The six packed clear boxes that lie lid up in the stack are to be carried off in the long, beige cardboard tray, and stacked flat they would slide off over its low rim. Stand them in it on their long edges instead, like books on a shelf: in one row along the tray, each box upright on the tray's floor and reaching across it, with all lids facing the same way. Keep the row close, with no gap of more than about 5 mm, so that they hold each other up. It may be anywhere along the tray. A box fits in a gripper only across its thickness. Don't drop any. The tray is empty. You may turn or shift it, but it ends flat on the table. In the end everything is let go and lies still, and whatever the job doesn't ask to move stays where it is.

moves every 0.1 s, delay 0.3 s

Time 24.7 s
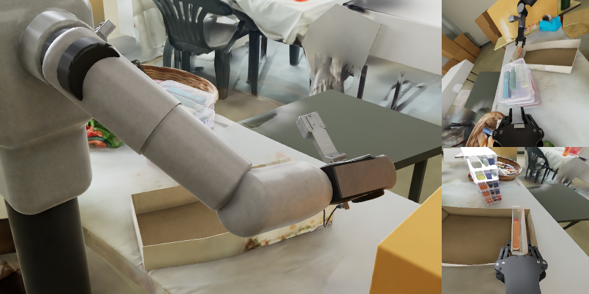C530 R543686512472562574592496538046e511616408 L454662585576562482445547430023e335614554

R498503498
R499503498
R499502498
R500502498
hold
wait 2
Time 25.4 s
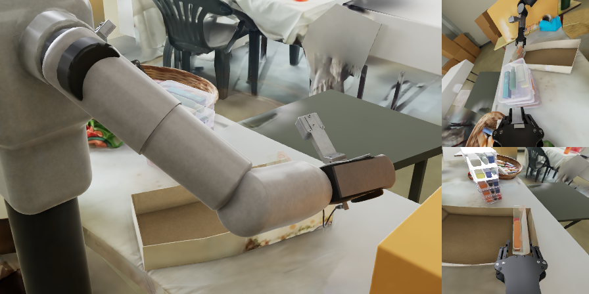C530 R543686512472562573592496539050e511616408 L454662585576562482445547430023e335614554

hold
R501494498 L506500499
R501487497 L511500498
R504474497 L519499494
R506466497 L524499489500501500500
R500467501504499496500 L527498483
R491472505506498494500 L526497481
R480479508511496488515 L522497483
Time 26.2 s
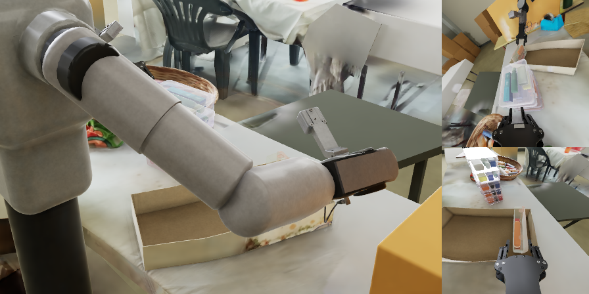C530 R543681510471563572592498539050e511614405 L459663584576563482445546430023e337616556

R476482511515494482515 L517497486
R467488510516492481510 L502497496
R465489513517492480500 L488497505
R462491514517492480500 L470500516
R459492516518491480500e488511491 L458503522
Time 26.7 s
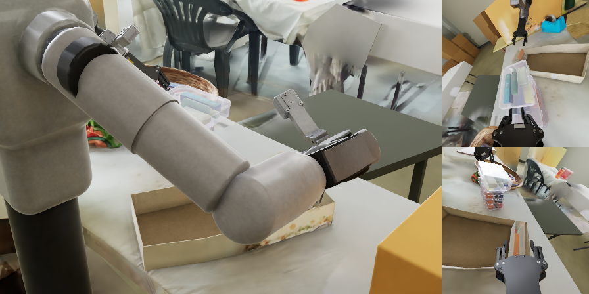C530 R537669515480555581586470541064e509609396 L468662577576562481445547431023e342620557

R458495517518491480500e486517496 L466517518
R457494519518493481500 L479529510
R457494519518493481500 L491529503499498501500
R457494519518491481500 L497525500
R460496518518491481500 L499514497
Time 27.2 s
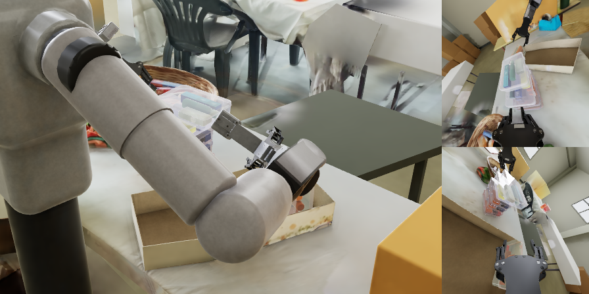C530 R520665524487535593557426536065e503613392 L456664585576562481445548432023e336615555

R464496518519492481500 L500504499
R467497516517493482500e484527514
R470497515516494483500e485524515
R477496513512496489500
R482498511508497494500
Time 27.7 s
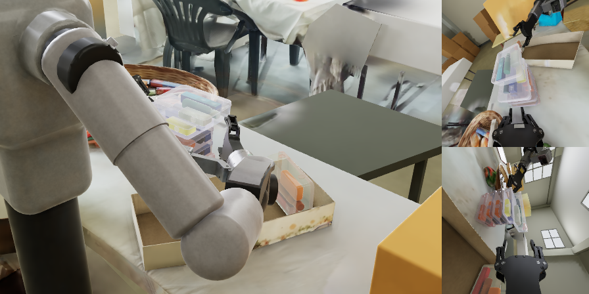C530 R501663533482512598516402515065e498623396 L454672586576563482445547430023e336617554

R491497507505499497500
R498498504
R500498501
R500498501
R500498501
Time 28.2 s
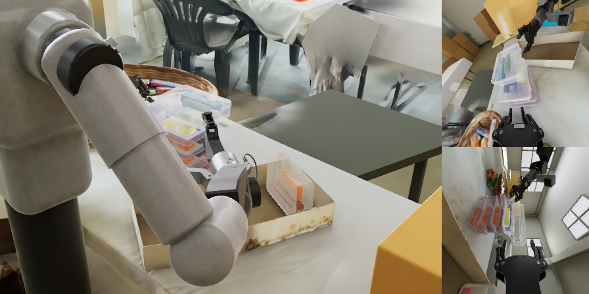C530 R492662538477501597499400501065e494630401 L454672586576562482445547430023e336617553

R500498501
R500498501
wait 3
R500499506
R499499512
R496500520
R493501525
R494500522
R495500516
R498501508499500500460
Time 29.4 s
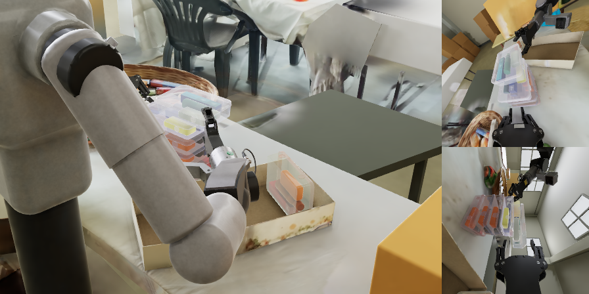C530 R491662544477500597500400500065e494632405 L454672586576562482445547430023e336617553

R499501502499500500460
R499501500499500500460
R499502499499500500460
R499502499500500500460
R500502499500500500460
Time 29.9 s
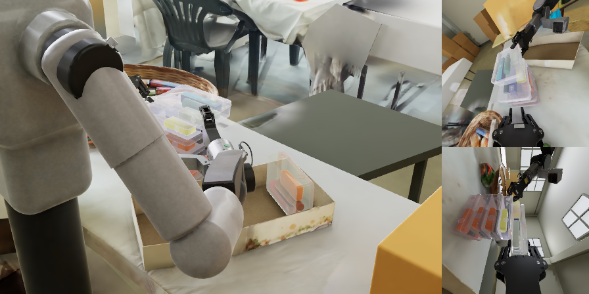C530 R490661550477500597500400500041e493635410 L454672586576562482445547430023e336617553

hold
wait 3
R505495493498500501490
R511488487497501502490
R518480480494504507490
R521475477491505513490
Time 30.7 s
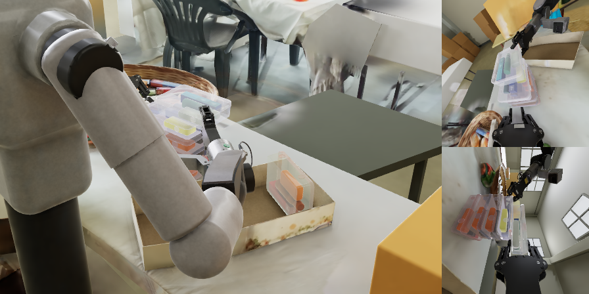C530 R490661549477500597500400501041e494634409 L454672586576562482445547430023e336617553

R523475473488506516490
R525477471485508518490
R525482469485508518490
R524486468485507518490
R525495469484508518490e505468477
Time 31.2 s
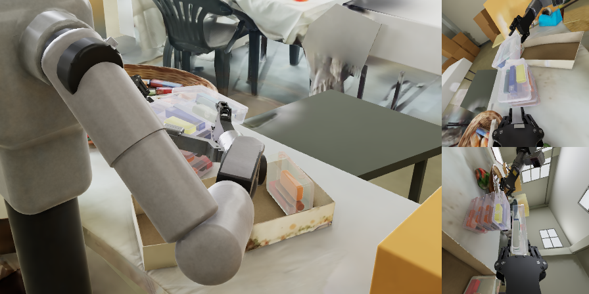C530 R500654538485514598525405517041e497624396 L454672586576562482445547430023e336617553

R525500469484508518490e503470481
R523507470484508519490
R524510472484508518490
R523513475484508518490
R523515476484508518490
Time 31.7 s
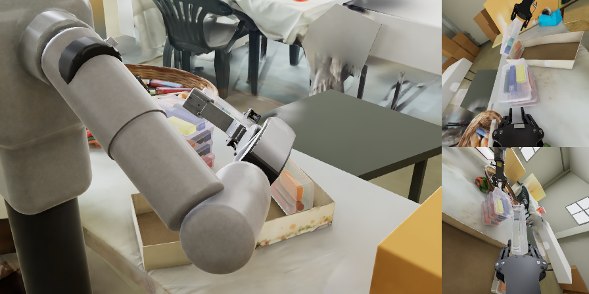C530 R511652521489537592563430535041e499608384 L454672586576562482445547430023e336617553

R522514480486507517490
R522513484487507515490
R519510489492505509490
R515508493497503505490
R507504497
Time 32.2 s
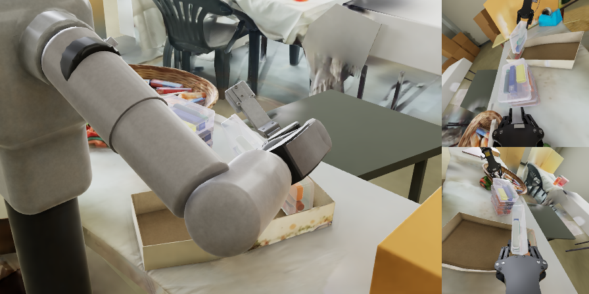C530 R521662507484557580587469539041e501601382 L454672586576562482445547430023e336617553

R502499502
R500496503
R500496503
R500496503
R500496503
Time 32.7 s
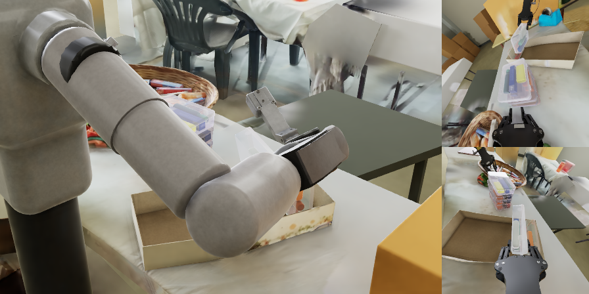C530 R525665503483561578590478537041e502602383 L454672586576562482445547430023e336617553

R500497502
R499498501
hold
hold
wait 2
R504505501500499500490
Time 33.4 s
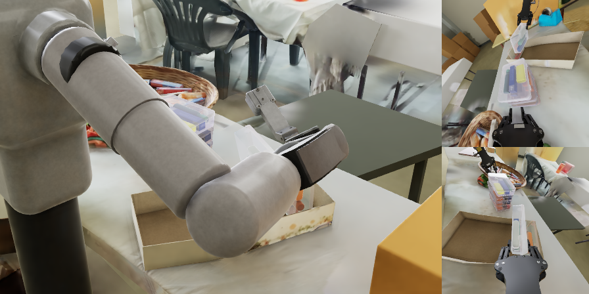C530 R525665504483560578590478537041e502603383 L454672586576562482445547430023e336617553

R508510503
R511525505499499500490
R510536505
R509539506
R509537506
R509527506
R510520506
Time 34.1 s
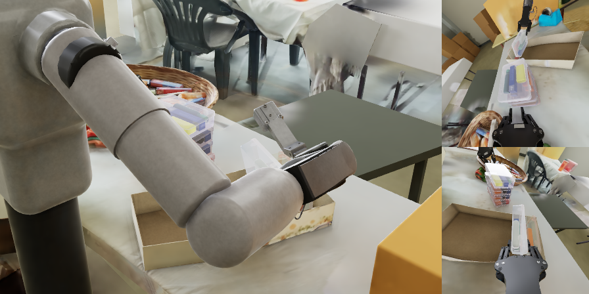C530 R530676505482561577589477539041e502611388 L454672586576562482445547430023e336617553

R508512505
R504508503
R502507499499500500514
R501507498499500500509
R500506497499500500507
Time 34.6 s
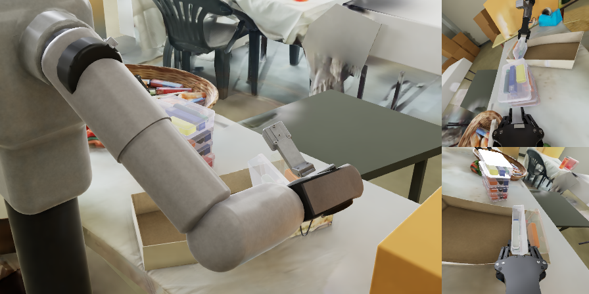C530 R534685508481560578589477539042e502618395 L454672586576562482445547430023e336617553

R499503499
R499503499
R499503499
R499503499
R500502499
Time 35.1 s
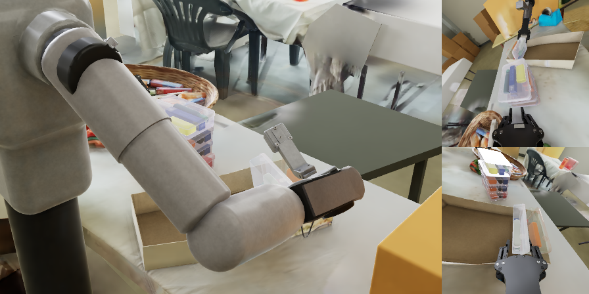C530 R534686508481560578589477539050e502619395 L454672586576562482445547430023e336617553

hold
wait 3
R500494499 L505500499
R500488498 L511500498500502500500
R503475496 L518500494
R506466494 L523500493500502500500
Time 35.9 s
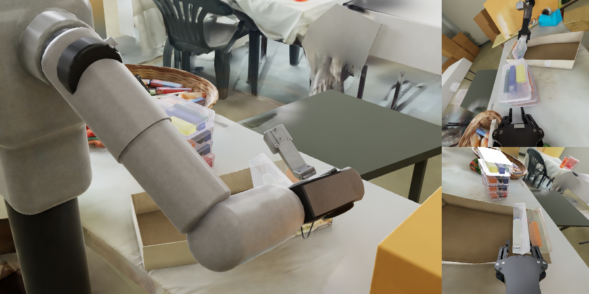C530 R534687507481560578589478539050e502618395 L454672586576562482445547430023e337618554

R500469498501500498500 L525499486
R492477502502499497500 L524499484
R483484508506496492516 L521498483
R481487511511495486516 L519498485
R474491514514493483510 L507498493
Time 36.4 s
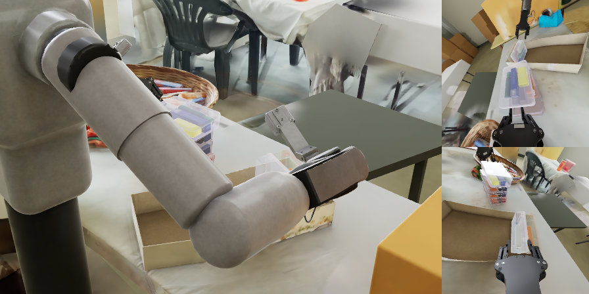C530 R534675507482560578589476539050e502613391 L463673581575563480443546432023e342622555

R471495515515492481500 L497498500
R467498518516491481500e486516497 L477499512
R464500519517491482500e483522501 L462500520
R465499521517492482500 L462502521
R465500521517492482500 L470503515
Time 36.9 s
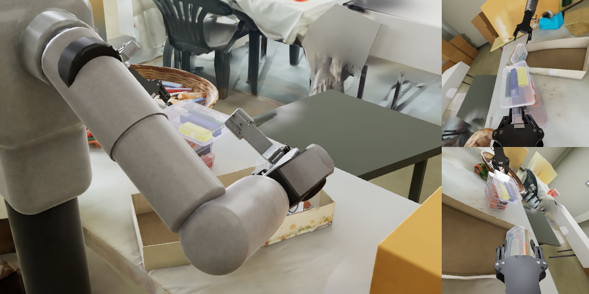C530 R524670514490546588571442539065e499613387 L467671578576562479443547432023e344623555

R465501522517492482500 L484503507
R467503522517492482500 L493503503
R468502521517492482500 L498501499
R471502521517492482500
R474502519515493484500
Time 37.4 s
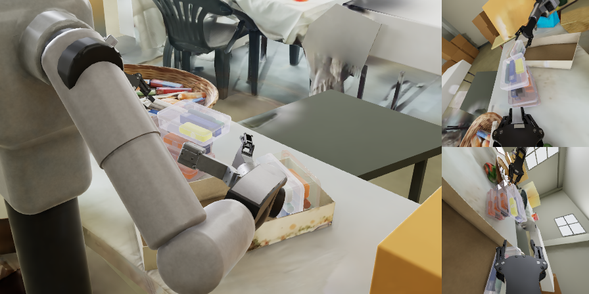C530 R508670526488523597536410526065e491625391 L454671586576562480444547432023e337617555

R477502518514494485500e489519522
R482502515509496490500e491514517
R487501513505499495500
R494499507503500498500
R498499502
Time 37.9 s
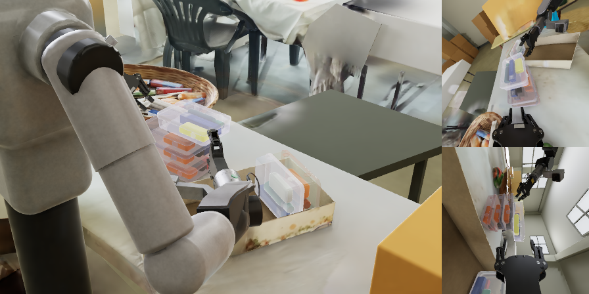C530 R494672535479503598503400504065e486635401 L454671585576562480443546432023e337617555

hold
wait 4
R499499506
R498499512
R496500520
R495500524
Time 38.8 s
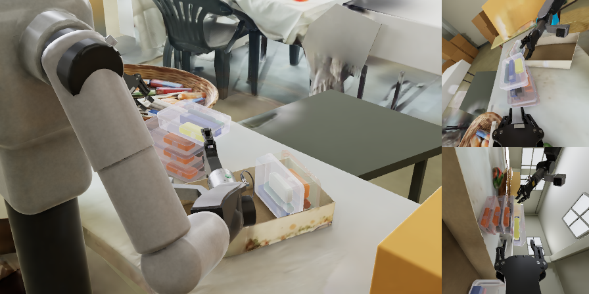C530 R491672538479500598500400500065e485638404 L454671585575562480443546432023e337617555

R495499521
R496499516
R498501509499500499460
R499501503500500499460
R500500500500500500460
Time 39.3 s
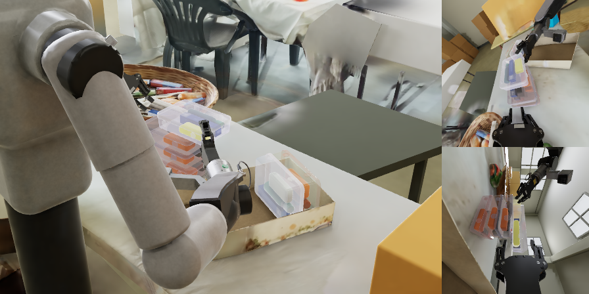C530 R490672547479500598500400500065e484641411 L454671585575562480443546432023e337617555

R499502500499500500460
R499502500499500500460
R499502500500500500460
hold
hold
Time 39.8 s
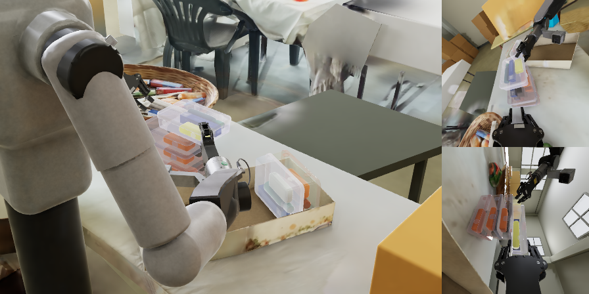C530 R489671549479500598500400500042e484641412 L454671585575562480443546432023e337617555

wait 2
R503495493498500501490
R507488487497501502490
R513481478494503507490
R515475475491505513490
R515473471488506517490
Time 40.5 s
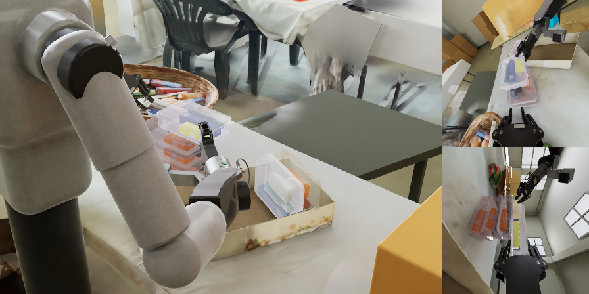C530 R490671547479502598501400502042e484640410 L454671585575562480443546432023e337617555

R516475469486507519490
R518479467485508518490
R518482466485508518490
R518487466485507519490
R519491466485507519490
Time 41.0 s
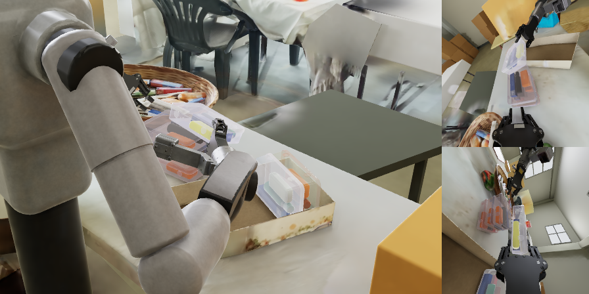C530 R497662533487519597533408522042e485631394 L454671585575562480443546432023e337617555

R521495468484507518490e507471480
R521498469484507518490e507474485
R523500472485508518490
R523504474484507518490
R524505478485507517490
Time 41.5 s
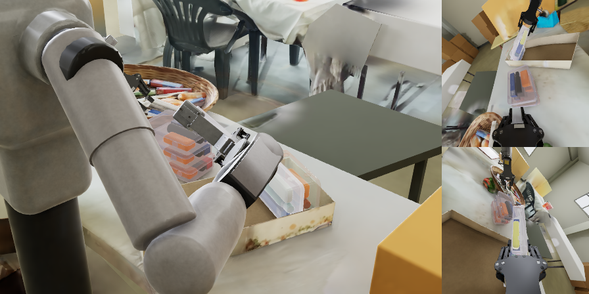C530 R505660515488542590568438538042e489616381 L454671585575562480443546432023e337617555

R526504482487507514490
R524502488493505509490
R522501492497503504490
R513499497
R506496501
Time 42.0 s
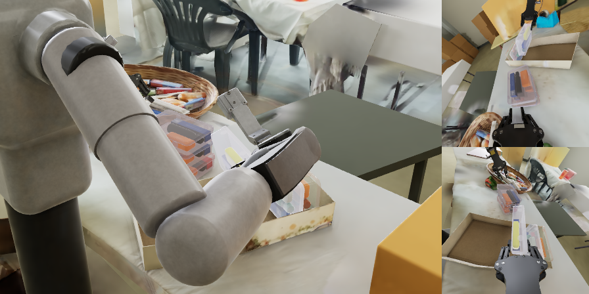C530 R514665502481559578588475540042e494608379 L454671585575562480443546432023e337617555

R502496502
R502496502
R502496502
R502496502
R502496502
R501497502
R501498501
hold
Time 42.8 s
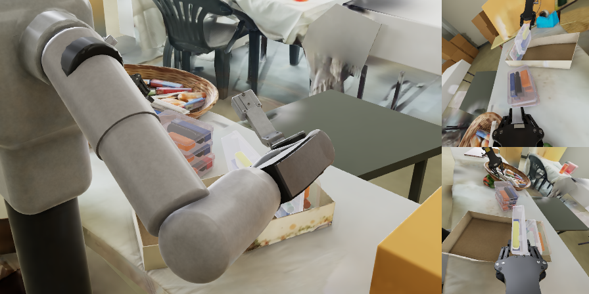C530 R518665500481560577589478539042e494608379 L454671585575562480443546432023e337617555

hold
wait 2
R502509502
R505518503499500499490
R507535505
R509546507
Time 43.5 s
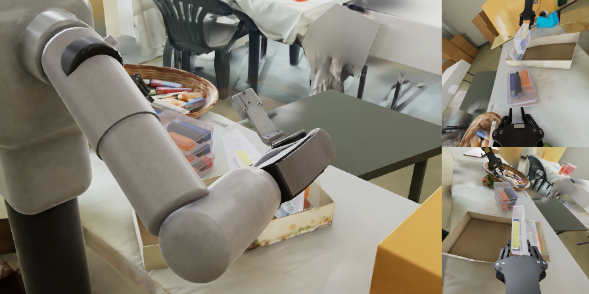C530 R519665501481560578589477539042e494608380 L454671585575562480443546432023e337617555

R510541507
R512529508
R509517507
R504511504
R502506502499500500514
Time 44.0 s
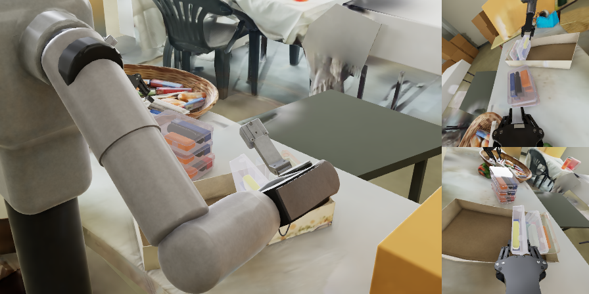C530 R524683503482561577589477539042e493618386 L454671585575562480443546432023e337617555

R501506499499500500509
R500505498499500501508
R499503499
R499503500
R498503500
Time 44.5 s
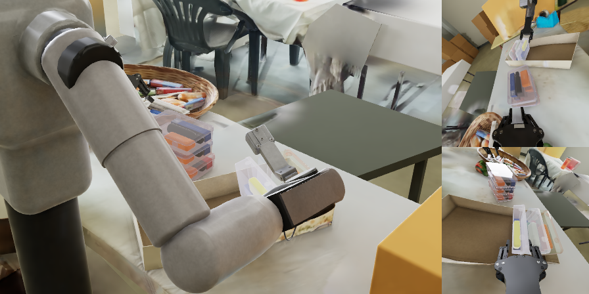C530 R526686504482560578589477539050e494622390 L454671585575562480443546432023e337617555

R499502499
hold
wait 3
R500494499 L499501499500500500477
R501488498 L499501498500500500477
R504475496 L499501497501500499489
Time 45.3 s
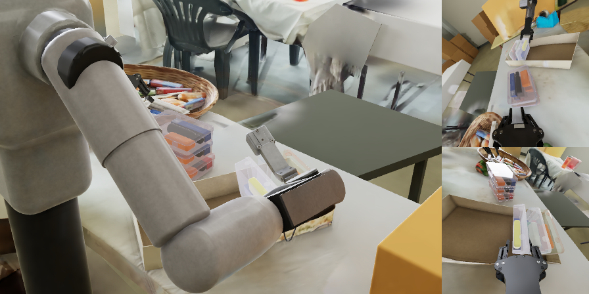C530 R526686504481561577589478539050e494622390 L454671585575562480443546432023e337617554

R505467494 L498501496
R497471503 L497501494501501498500
R488479511 L498501494502501497500
R479485522 L497502494502500496500
R475488528502500499500 L497502493503500495500
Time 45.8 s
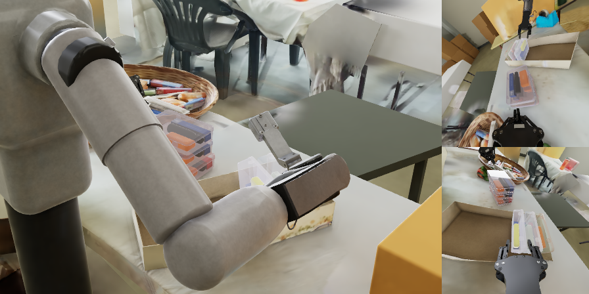C530 R526677503481561577590478539050e495618387 L453672584576562480444548432000e335617553

R468491536506502497460 L497502493503500494500
R465493539508503496460 L497502492503501494500
R460497540511503496463 L496502493503501495500
R460499541513504495481 L497502493502500495500
R458501539513504496500e469533516 L497502494502500496500
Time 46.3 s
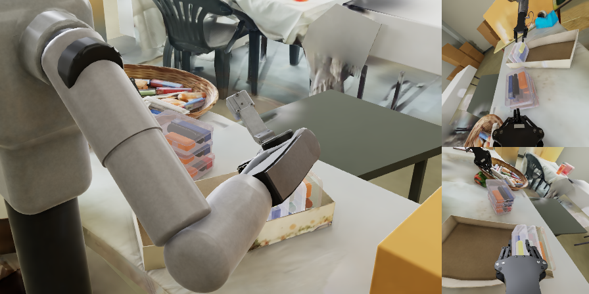C530 R516671516486559580590473535029e493622390 L452672581581556482448556435000e333617549

R459501539513504496500e467532519 L497502494
R463502537509504498500 L498501496
R466503534505502500500 L499500496
R474500528503501500500 L500500498
R480500523
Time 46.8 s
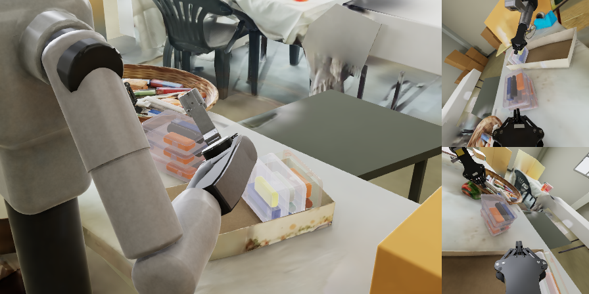C530 R499672537499542591588457521000e482636398 L450673579584551484451561438000e330618545

R490499513
R497498506
R501499501
hold
hold
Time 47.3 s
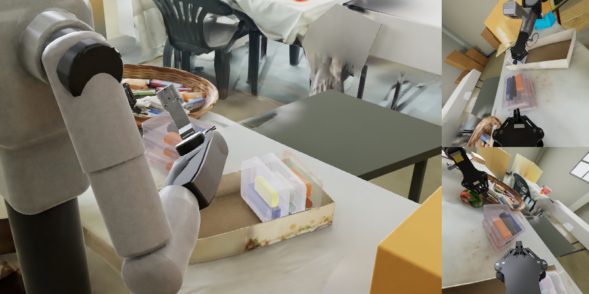C530 R489673548500539592588456519000e477642407 L450673578584551484451561438000e330618544

R501510501 L500511499
R500521501501499500500 L501522499
R499526501 L501526499
R499525501 L502523500
R495514504 L505514497
R492505506 L508505495
R490499508 L511500494
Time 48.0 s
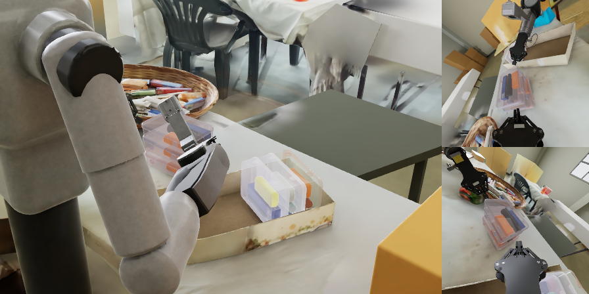C530 R489681548500539592588456519000e476643408 L450681577584551484451561438000e332621543

R489500508 L512499493
R491499507 L510499494
R490499506 L508498493
R493490501499500502500 L511489489498501499500
R495482496497500505500 L514480486497503500500
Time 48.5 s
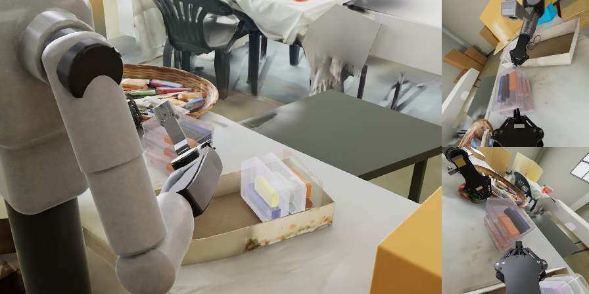C530 R487684551501539592588456518000e474645411 L454684576584552485451561438000e335624543

R498470491494502510500 L520469484495506501500
R500463488492505513500 L524462484493509503500
R502458486491507516500 L527459483492510504500
R503459484490507518500 L529459482491510505500
R506459483491507518500 L531462479491511505500
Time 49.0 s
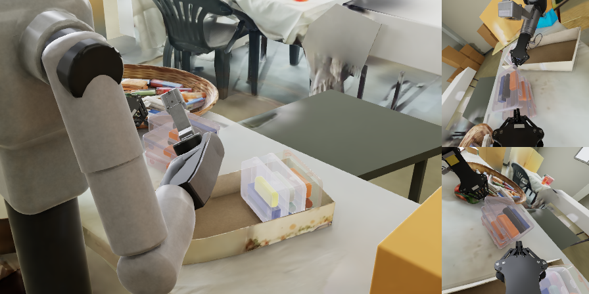C530 R491679548504548587592465515000e475644410 L458678573581555480447555435000e337624546

R508460483492508518500 L533463478492511505500
R509465479492508519500e504502514 L534469474492510506500
R510469477493508520500 L535473471492510506500
R510475473493508520500 L534478465491510506500e541496527
R510480466491507519500e567446464 L534481459491511506500e542493526
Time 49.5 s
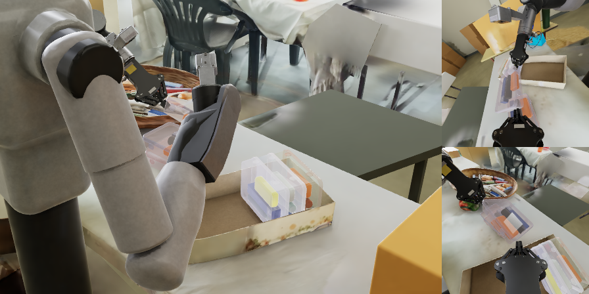C530 R498664535501568574600498500000e478643411 L470663565568561460430536438000e350624559

R503486454489508525500e557440455 L529488450491513508500
R502489441487510531500e543439449 L531490439490513508500
R503492434487512534500e529440445 L532493432490513507500
R505493432488515535500e518438443 L533496429490513507500e549498507
R504497437490514533500e510439447 L530500431491512507500e548494507
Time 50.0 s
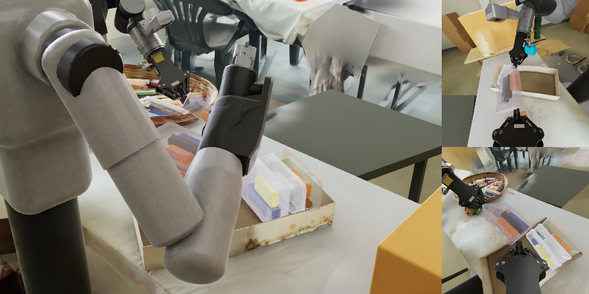C530 R506658522494574567596521484000e492632403 L482657555550566445419515444000e370623569

R503501446492513529500e505442456 L527504438493511508500
R503506465496507517500 L519504451494509505500
R500507477499503510500 L514504462496506503500
R495501491501501507500e502479491 L507501475497504501500e513495502
R492496500502500504500e504484496 L503497483498503499500e505493504
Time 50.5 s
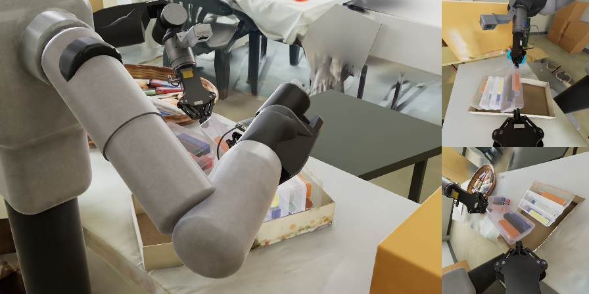C530 R510660494473576559573556460000e497608382 L493660531531566431410496456000e390623570

R490491506503499503500 L499495489498503499500
R490491507504499503500 L499495490498503499500
R491491508504499503500 L500495490498502499500
R491491508504499502500 L500496490
R492491508503499502500 L500496490
